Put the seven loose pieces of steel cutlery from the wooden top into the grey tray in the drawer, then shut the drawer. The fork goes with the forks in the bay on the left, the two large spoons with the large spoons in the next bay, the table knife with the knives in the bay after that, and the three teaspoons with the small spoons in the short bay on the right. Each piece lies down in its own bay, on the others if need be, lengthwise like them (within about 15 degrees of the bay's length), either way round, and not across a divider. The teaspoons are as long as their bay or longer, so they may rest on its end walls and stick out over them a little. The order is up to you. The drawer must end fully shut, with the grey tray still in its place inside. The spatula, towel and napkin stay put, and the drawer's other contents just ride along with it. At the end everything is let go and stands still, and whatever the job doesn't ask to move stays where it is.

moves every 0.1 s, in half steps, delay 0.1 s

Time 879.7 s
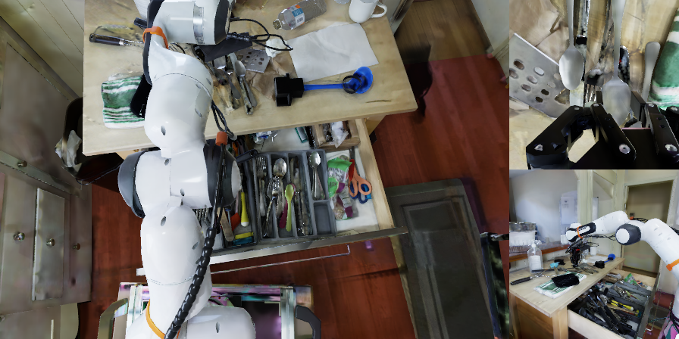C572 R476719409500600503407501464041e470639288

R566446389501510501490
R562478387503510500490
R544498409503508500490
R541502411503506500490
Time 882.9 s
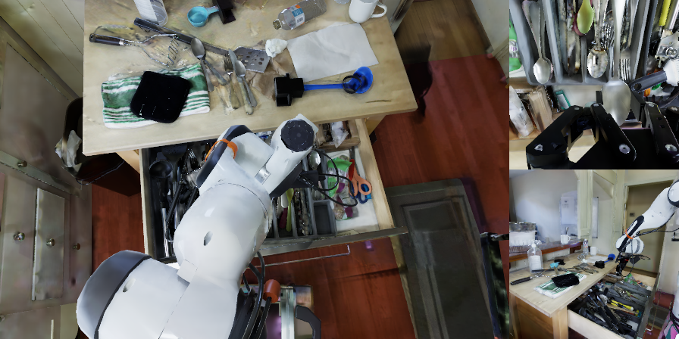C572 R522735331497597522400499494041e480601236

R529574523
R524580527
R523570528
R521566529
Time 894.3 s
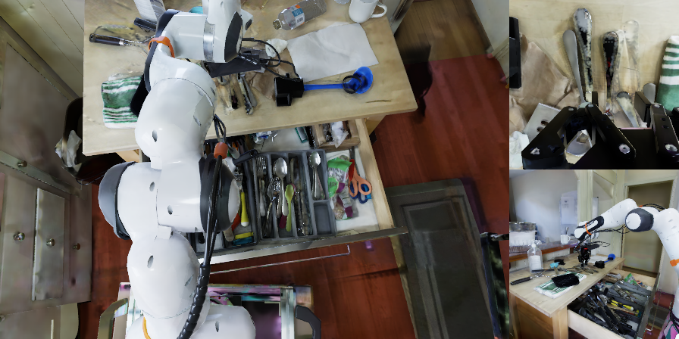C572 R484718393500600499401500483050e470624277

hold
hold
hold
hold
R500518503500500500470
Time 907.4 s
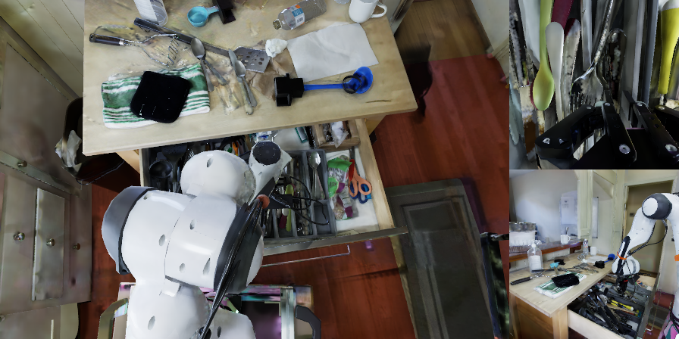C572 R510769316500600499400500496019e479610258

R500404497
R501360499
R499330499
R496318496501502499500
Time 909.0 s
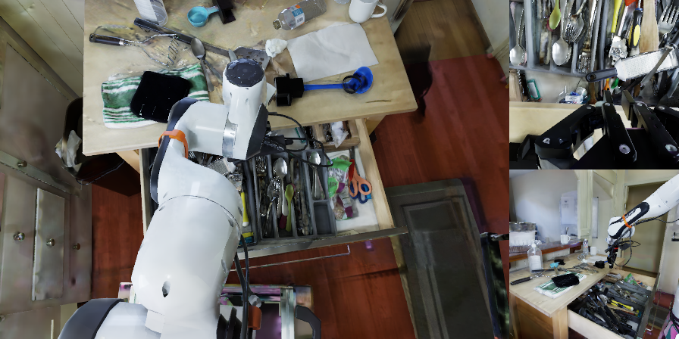C572 R496710337499600503402499481019e476599225

R480510588496500496500
R477512591496498496500
R476514595496498496500
R472514603496496496500
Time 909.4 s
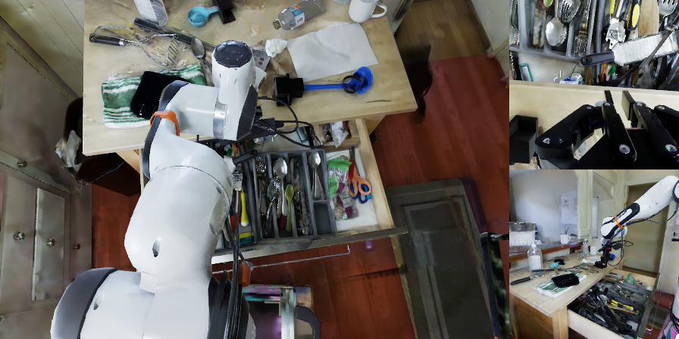C572 R491711347499600504402500479019e475600235

R479514590496498496500
R479516592494496497500
R477516597496496496500
R471516605497494497500
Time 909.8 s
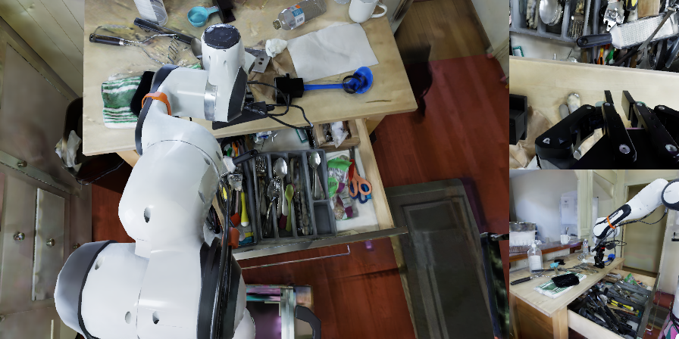C572 R486711358499600504403500476019e473603244

R477516591496496496500
R476518592496496496500
R474520596496494496500
R469520606497494497500
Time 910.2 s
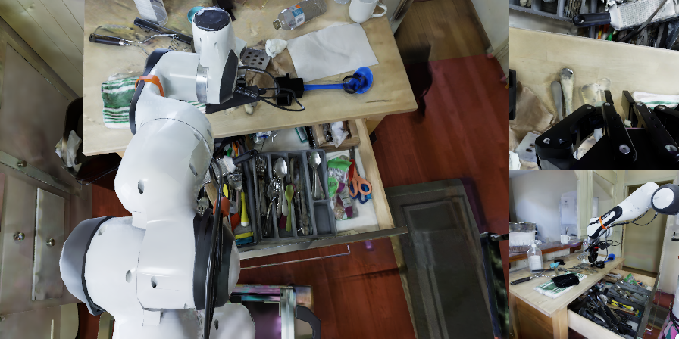C572 R480712368499600505404500473019e471606253

R476520589497494497500
R474522594496494496500
R474522596497494494500
R468522605497494494500
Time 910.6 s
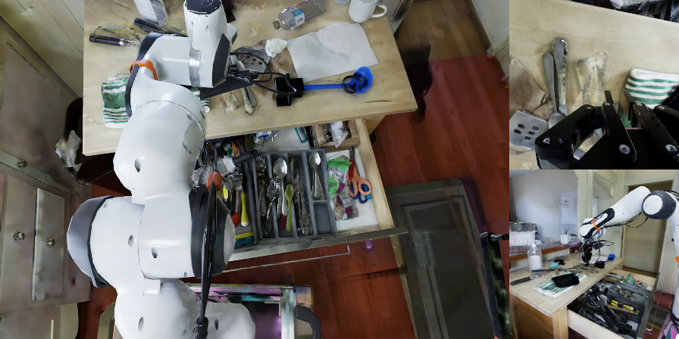C572 R475712380498600505405500470019e468612262

R474522591499496496500
R471524593
R470526598
R468524602496500496500
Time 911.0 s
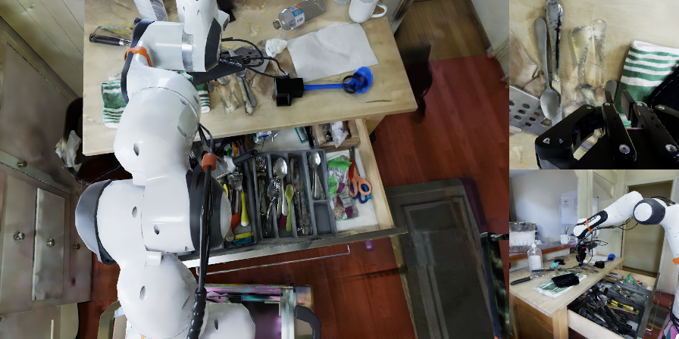C572 R469713391498600506406500467019e467618271

R473524592496502496500
R476528587496502496500
R479528578497504494500
R482526570497506494500
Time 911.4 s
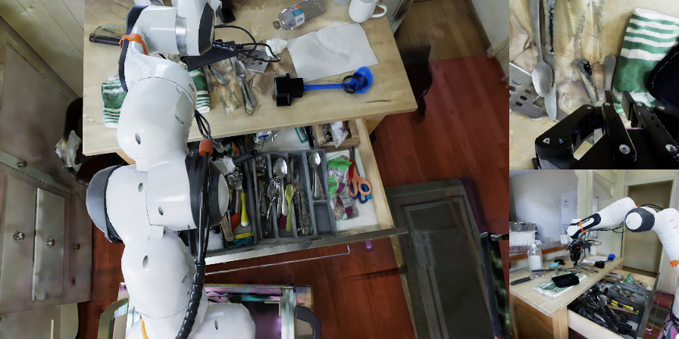C572 R465713400497600505406500465019e465625278

R484524563497506494500
R487524555497506494500
R489524548497506494500
R492524542496506496500
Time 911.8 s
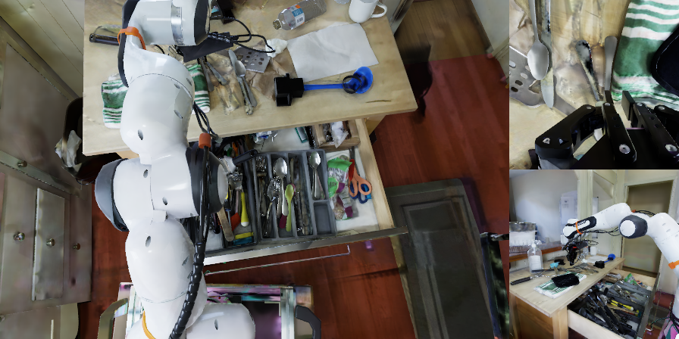C572 R462714406498600505406500465019e465632283

R494524538497506497500
R495524537497506497500
R494524535499506496500
R496524528499506496500
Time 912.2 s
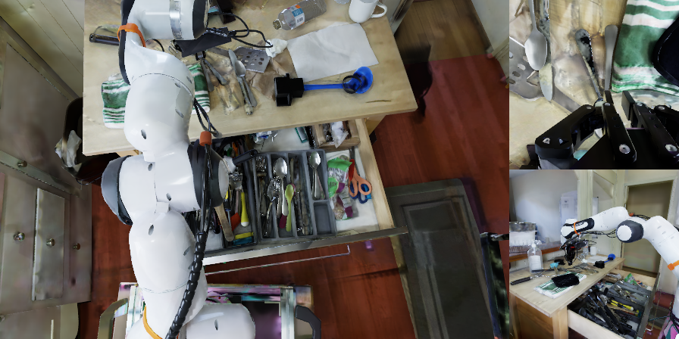C572 R461714410498600505406500465019e464638287

R496524522499506496500
R499524517497506494500
R501524513496506496500
R502524511496506496500
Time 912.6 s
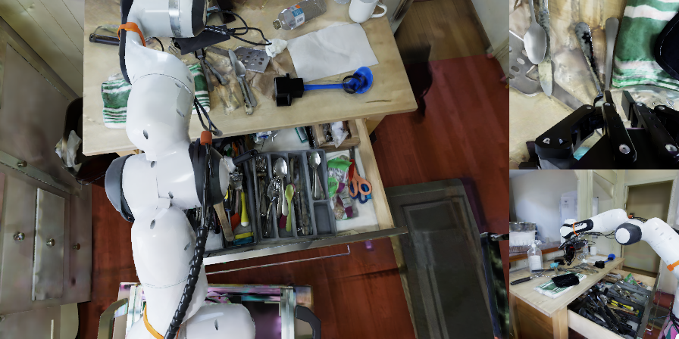C572 R460714412498600505406500465019e464641289

R502524511499506496500
R502520511499504496500
R501512510
R501502507
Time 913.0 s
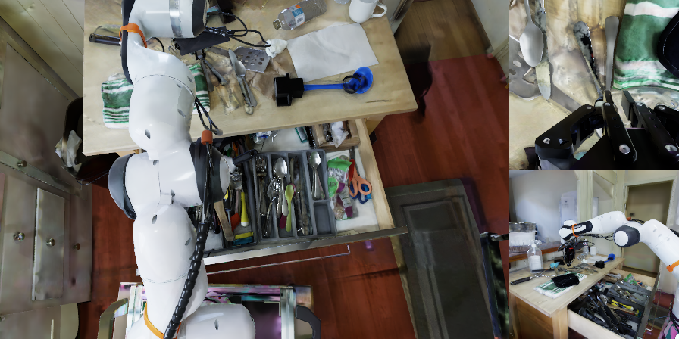C572 R460717412498600504406500467019e464643290

R504494504
R506492500
R506494497
R504498496
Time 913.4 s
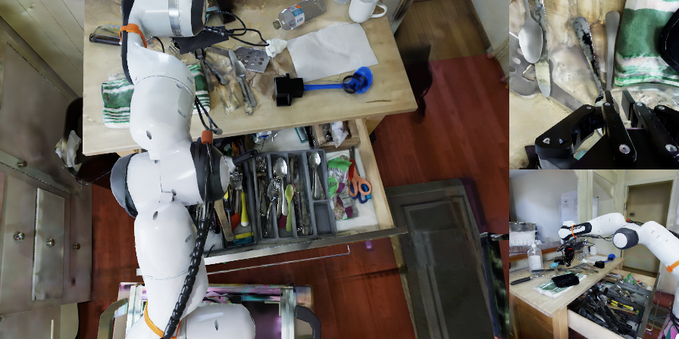C572 R460717414499600504405501468019e464645291

R503500494
R502502496
R500502494
R499502496
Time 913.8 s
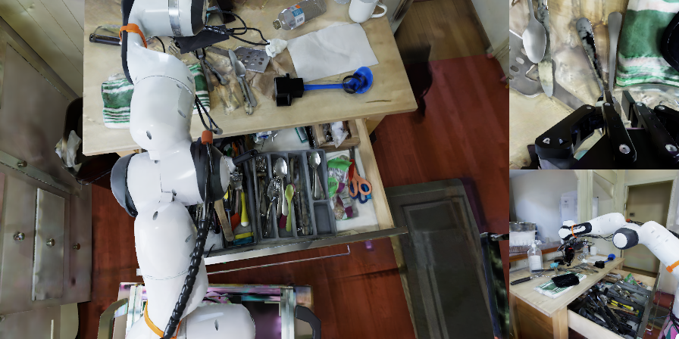C572 R461717414500600504405501467019e464645291

R499502496
R499502496
R499500496
hold
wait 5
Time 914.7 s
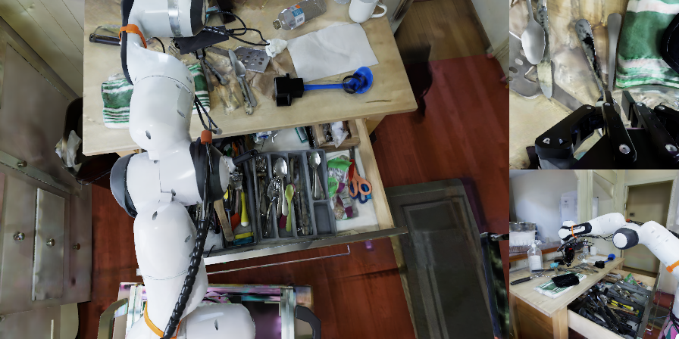C572 R461717413500600504405501467019e464645291

hold
hold
hold
hold
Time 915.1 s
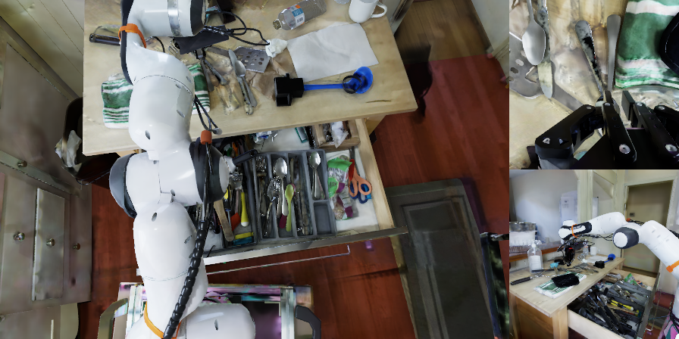C572 R461717413500600504405501467019e464644290

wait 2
R498520510506502500500
R498534515507504502500
R498542518508506500500
R498536515507506502500
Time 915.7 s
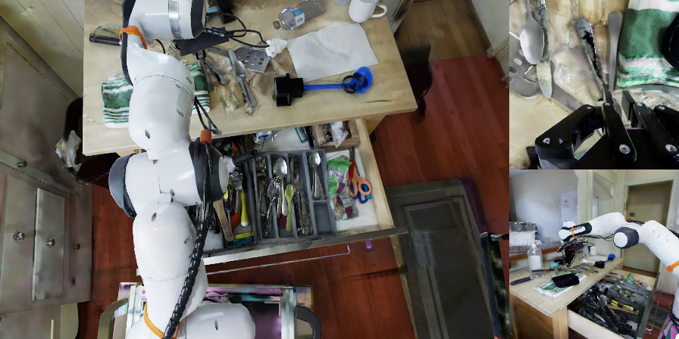C572 R461719414500600505405502468019e464644290

R496532514506504500500
R497528511
R498526510
R498526510
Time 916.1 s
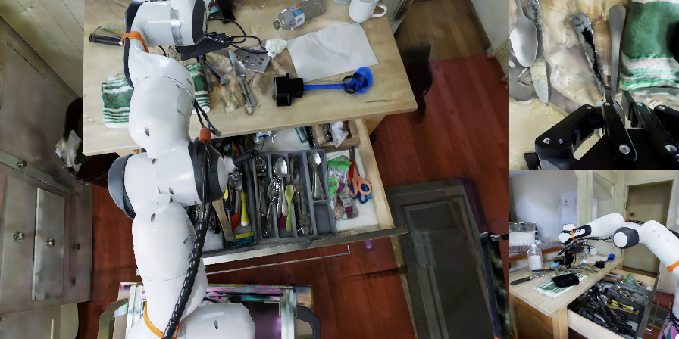C572 R460724414500600507405502469019e463644290

R498526510
R499526511
R499524511
R498520513
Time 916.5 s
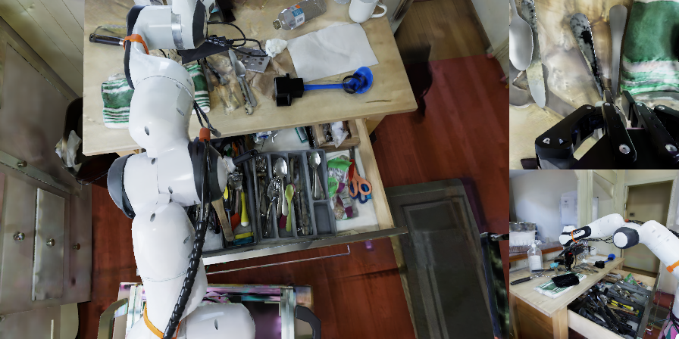C572 R460726414501600507405503469019e463644290

R498516513
R496512514
R496510514
R498508515
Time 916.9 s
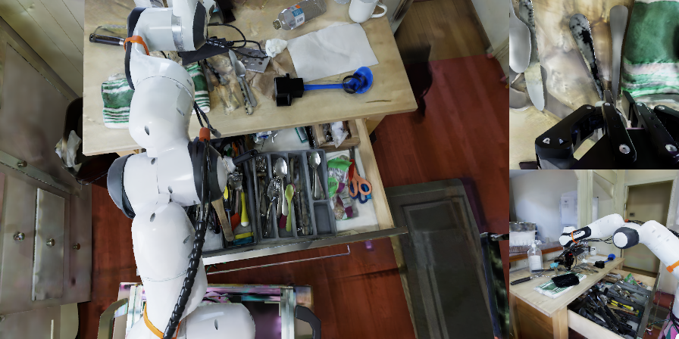C572 R460727414501600507405503469019e463644290

R499508514
R498508513
R499506511
R500504508
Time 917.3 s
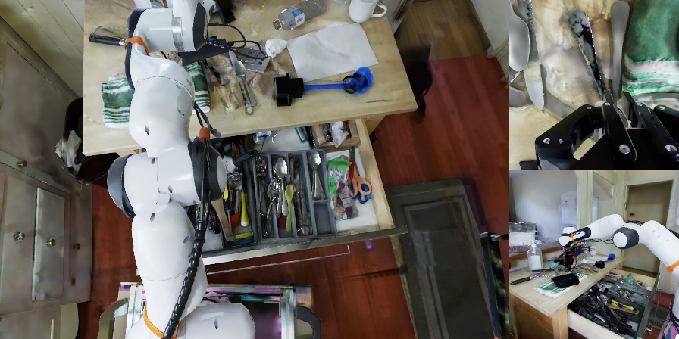C572 R460728415501600508405503470019e463645291

R498502507
R498500504
hold
hold
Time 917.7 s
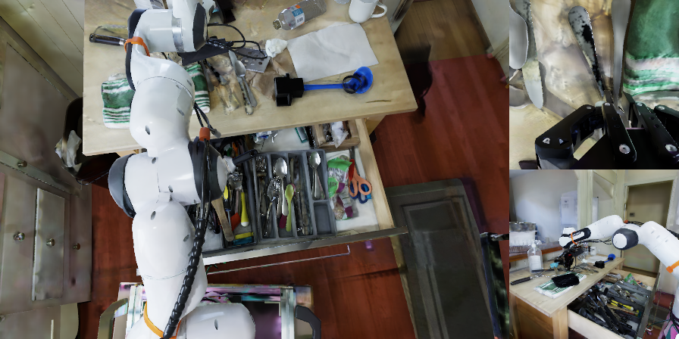C572 R460729416501600508405503470019e463646291

R500498500500500503481
R501498499499500501481
R500498497499500501483
R500498497499500501492
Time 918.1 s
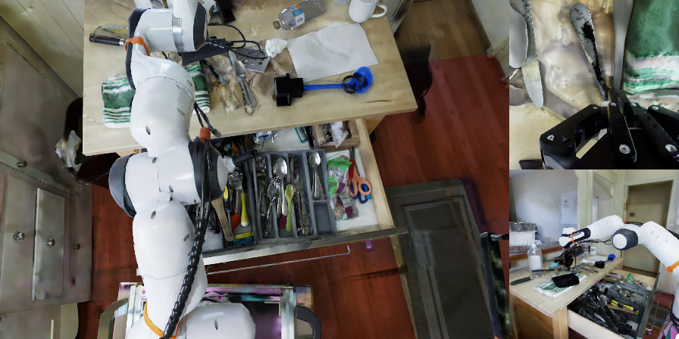C572 R460729416500600509405503470008e463646291

R500498497499500501492
R500498497499498501492
hold
R499498496
R499500496
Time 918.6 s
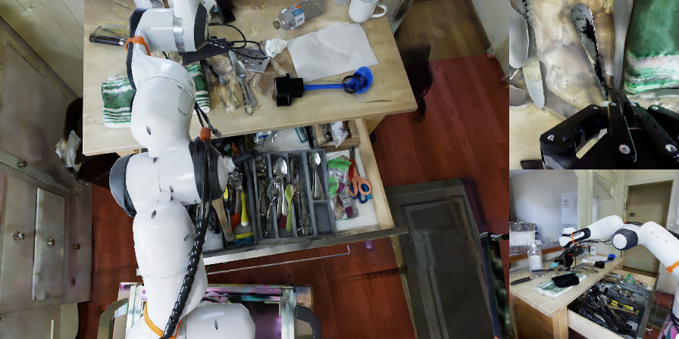C572 R460729416500600508404503471008e463646291

hold
hold
hold
hold
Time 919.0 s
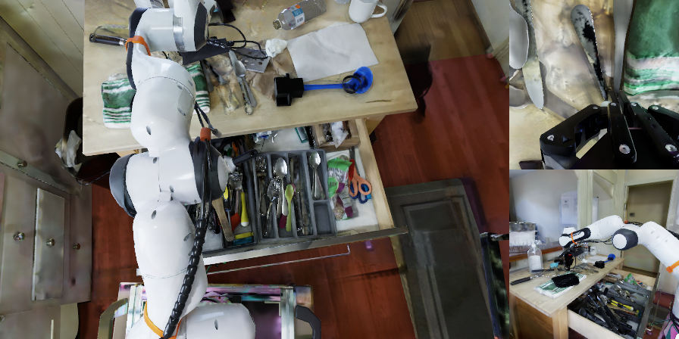C572 R460729416500600508405502470008e463646291

hold
R502452496
R505404490
R526380460500502500492
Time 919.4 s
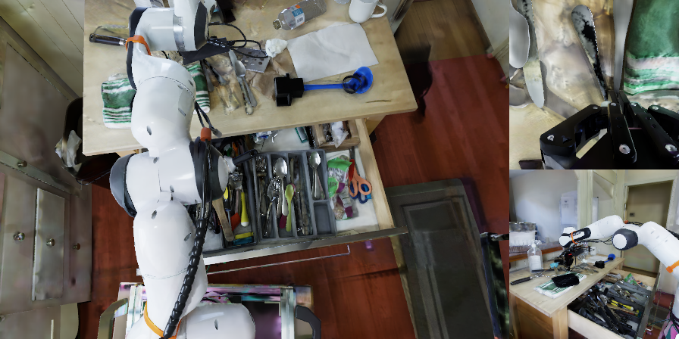C572 R460727416500600508405502470008e464645291

R547372430503504500492
R563410405501506499492
R568452387501508499492
R565484381503508497492
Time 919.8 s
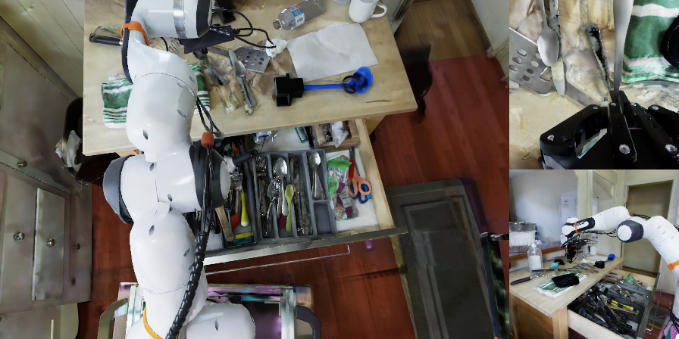C572 R466710411499600509404501471008e465635285

R549502402504506499492
R547508400506506497492
R550506400506506497492
R557504397509508498492
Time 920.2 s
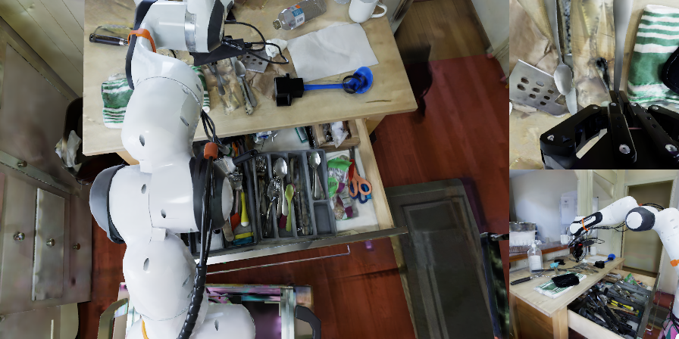C572 R474709398498600510403500475008e468622274

R548500410507506496492
R550498409509506498492
R550496406510506496492
R557498399510508496492
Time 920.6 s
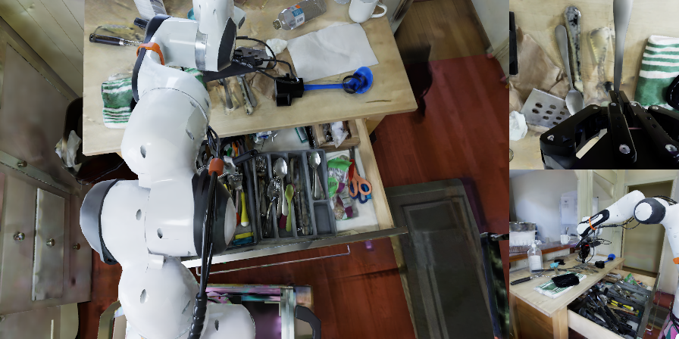C572 R481709388498599511402500479008e470614265

R548498413509506495492
R548496410509506495492
R550496409510506496492
R556498404510506496492
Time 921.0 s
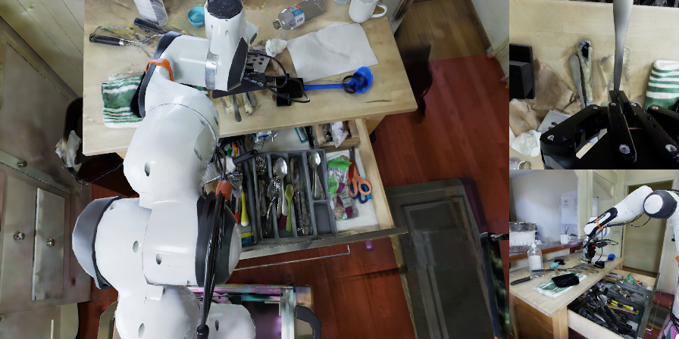C572 R487709379498599513402501482008e471609257

R548498416510506496492
R549498415510506496492
R550498412510506496492
R553498406510506496492
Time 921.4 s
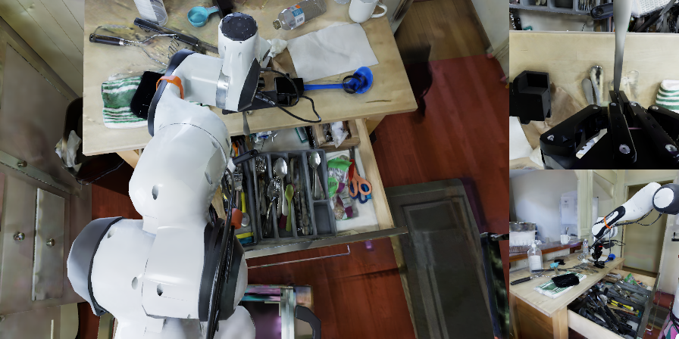C572 R495709369499599515401501486008e474605249

R543498420510504496492
R544496417510504496492
R547496414511506498492
R551498408511506498492
